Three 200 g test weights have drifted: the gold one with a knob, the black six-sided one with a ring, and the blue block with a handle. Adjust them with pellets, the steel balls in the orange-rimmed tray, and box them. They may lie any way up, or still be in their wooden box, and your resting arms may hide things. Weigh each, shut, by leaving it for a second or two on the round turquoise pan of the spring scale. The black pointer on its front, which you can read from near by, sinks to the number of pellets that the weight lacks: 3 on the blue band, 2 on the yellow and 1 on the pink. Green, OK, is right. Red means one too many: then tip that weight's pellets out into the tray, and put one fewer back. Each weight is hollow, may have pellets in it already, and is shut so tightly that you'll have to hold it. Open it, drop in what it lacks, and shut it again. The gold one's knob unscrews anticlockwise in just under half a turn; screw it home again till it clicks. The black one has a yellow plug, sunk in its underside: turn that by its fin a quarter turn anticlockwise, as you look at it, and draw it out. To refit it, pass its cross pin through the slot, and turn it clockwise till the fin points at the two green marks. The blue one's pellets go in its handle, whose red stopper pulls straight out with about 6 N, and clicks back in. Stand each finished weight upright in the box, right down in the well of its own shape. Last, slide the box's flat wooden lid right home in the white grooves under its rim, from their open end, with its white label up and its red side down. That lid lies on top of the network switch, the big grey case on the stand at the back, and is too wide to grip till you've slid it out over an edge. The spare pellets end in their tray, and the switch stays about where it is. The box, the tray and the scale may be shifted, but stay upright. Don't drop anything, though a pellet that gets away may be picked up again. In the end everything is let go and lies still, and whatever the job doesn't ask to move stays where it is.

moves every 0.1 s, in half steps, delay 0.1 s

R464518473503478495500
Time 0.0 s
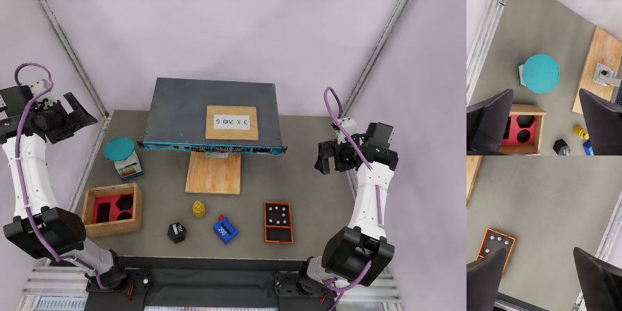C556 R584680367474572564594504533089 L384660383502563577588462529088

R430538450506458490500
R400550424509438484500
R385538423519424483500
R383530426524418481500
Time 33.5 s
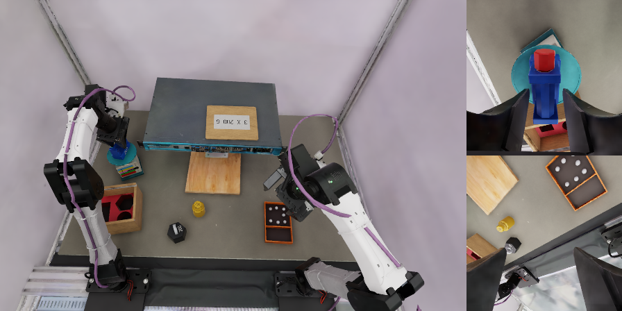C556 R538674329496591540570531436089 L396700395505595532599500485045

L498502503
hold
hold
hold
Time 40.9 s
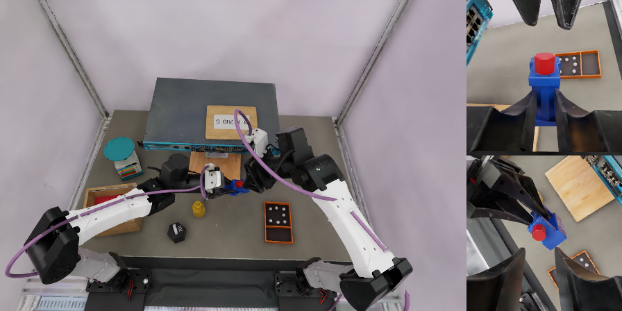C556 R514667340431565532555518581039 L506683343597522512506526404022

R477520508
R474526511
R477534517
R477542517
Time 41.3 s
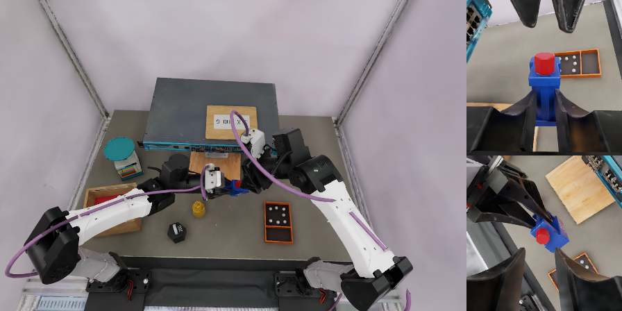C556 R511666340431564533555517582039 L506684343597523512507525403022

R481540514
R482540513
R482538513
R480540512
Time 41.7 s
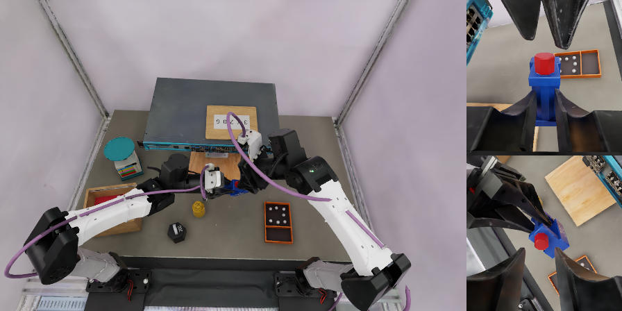C556 R510668341431564534555516582039 L506683343597523513507525404022

R480542512
R481540510
R485536510
R488530509
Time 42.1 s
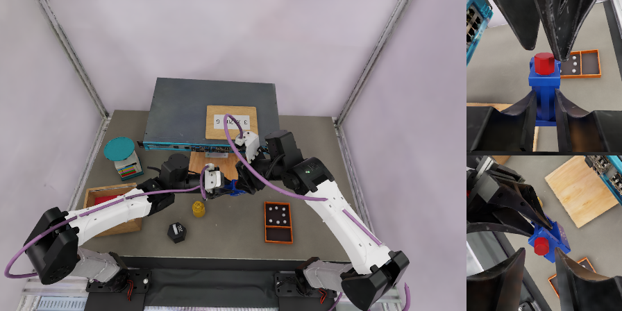C556 R508670342431564534555516582039 L506683343597523513507525404022

R489528508
R490530506
R490530506
R493526505
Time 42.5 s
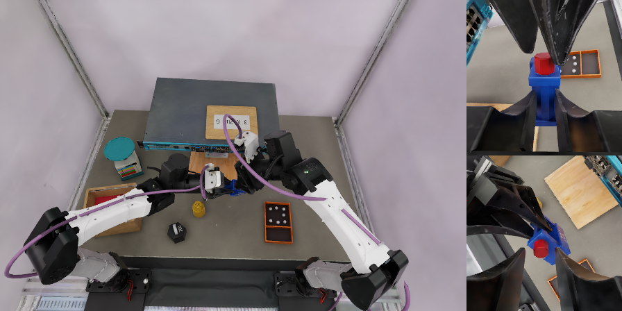C556 R508671342431564534555517582039 L506683343597523513507525404022

R495516504
R499504502
R500498500
hold
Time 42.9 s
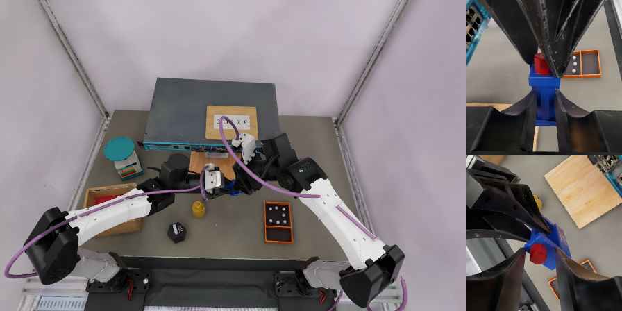C556 R507674343432565533556517581039 L506683343597523513507525404022

R501496498
R502498497
hold
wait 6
R501500498498500499461
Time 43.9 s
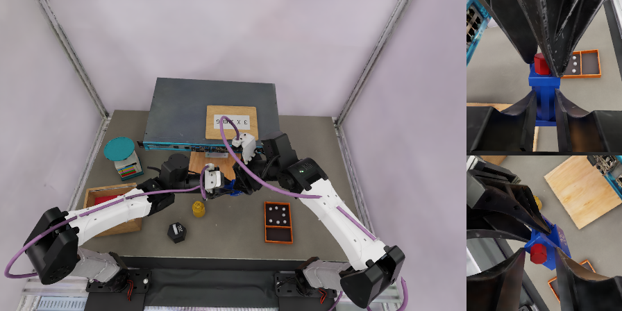C556 R507674343432565533556517581039 L506683343597523513507525404022

R500502500498500499461
R500502500498500499474
R500502500499500497482
R500502500499500497482
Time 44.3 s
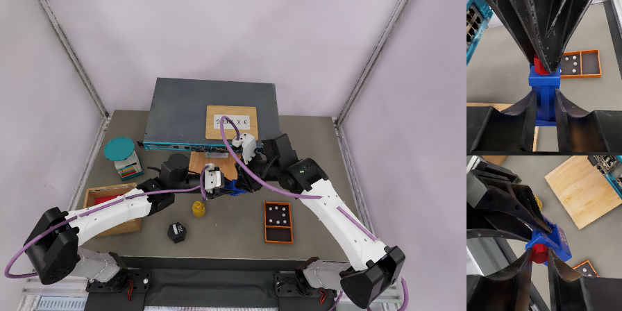C556 R507674343431565533555517581019 L506683343597523513507525404022

R500502500499500497482
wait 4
R507492499
R511484497
R516476495
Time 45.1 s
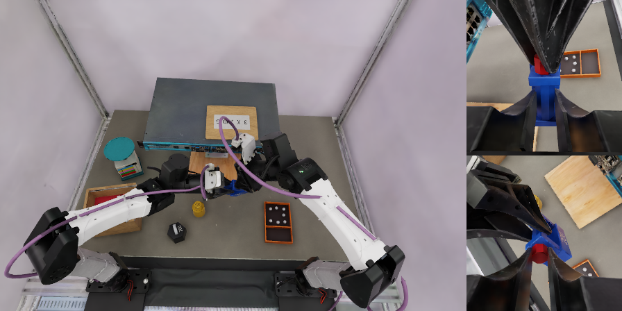C556 R507674343432566533556517581019 L506684343597523513507525403022

R522470494
R523466492
R524462493503500504490 L497506505
R521466496 L497510505
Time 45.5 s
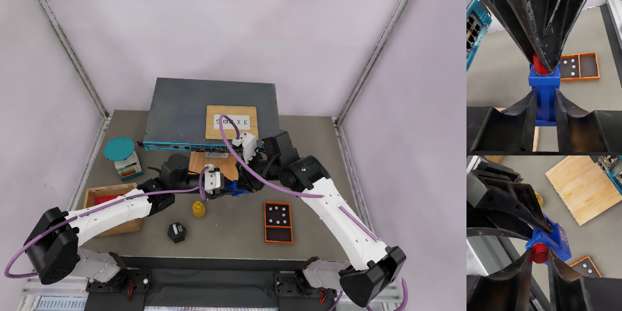C556 R508672341433567532555518581019 L507682342597520510505527404022

R518472496 L493516508497494505490
R517478498 L493518508496494507490
R514480499 L493516505494496506490
R514480499 L494516506495496504490
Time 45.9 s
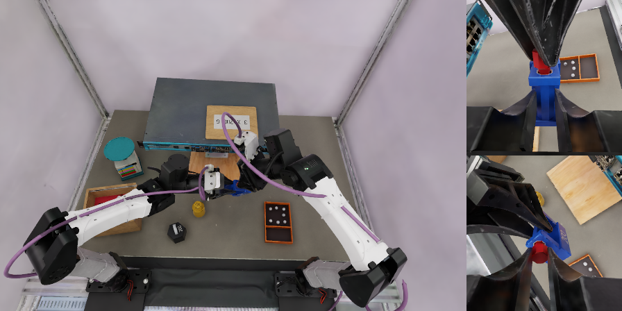C556 R509671341432567531555518581019 L507682342597520511505527404022

R512480500505500503490 L497508505
R504478500507498504490 L503496499
R499480502508498507490 L507494492
R495488502506498506490 L507494492502504497490
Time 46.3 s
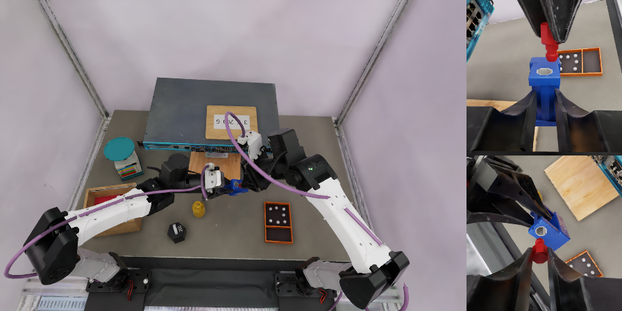C556 R511669341433567532556518581019 L505684344596524514508525403022

R494494503 L507494492502504497490
R493500505 L506494494
R492502507 L505496496
R494504506 L505498496
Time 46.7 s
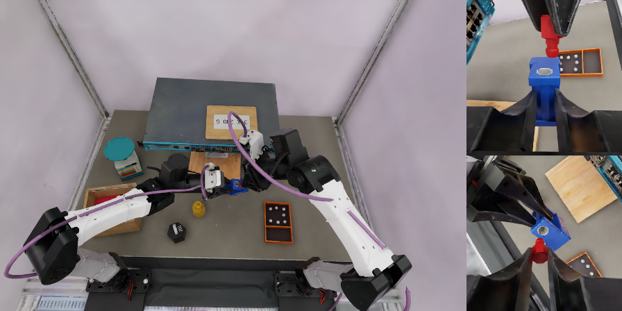C556 R511668340432565533556517581019 L506684344596523514508526404022

R495506504 L503500495
R496508503 L502504492
R499510502 L502506492
R500510500 L501506494
